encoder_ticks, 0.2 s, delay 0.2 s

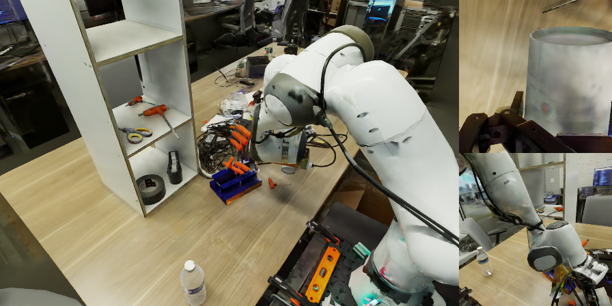R joints 10 45 -32 -129 51 182 6, 455 -348 109, 9 -42 -90, 93 35 -7, 76. Camera 99 461 855, 50 -58 -65, -75 -66 0
2164,2566,1682,581,2624,4117,2122,76

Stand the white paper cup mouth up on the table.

2442,2677,1559,498,2721,4100,2358,77
